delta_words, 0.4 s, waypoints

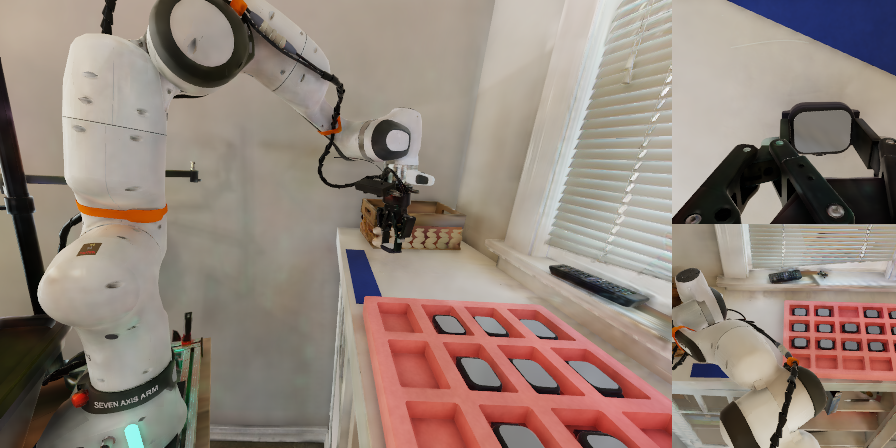R 171 235 703, 0 100 -2, -42 2 91, 52. Camera 286, 2 26 97, 100 -7 0

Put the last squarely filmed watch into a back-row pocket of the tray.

R right 19 up 31 near 58 tipaway 1 cw 3 close 40
